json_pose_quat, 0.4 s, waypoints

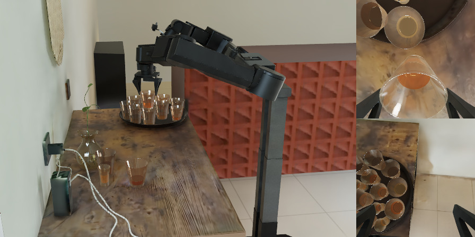R 401 -441 309, 64 9 -77, 14 -99 0, 98. L 465 -60 192, -1 -1 -100, -95 32 1, 75. Camera 506 1788 737, -9 -94 -34, -100 10 0
{"right": {"position": [0.401, -0.441, 0.309], "rotation": [0.023, -0.938, -0.064, -0.341], "gripper": 0.098}, "left": {"position": [0.465, -0.060, 0.192], "rotation": [0.007, 0.583, -0.813, 0.000], "gripper": 0.075}}

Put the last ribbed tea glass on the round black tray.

{"right": {"gripper": 0.100}, "left": {"position": [0.388, -0.133, 0.197], "rotation": [0.009, 0.435, -0.900, 0.002], "gripper": 0.065}}
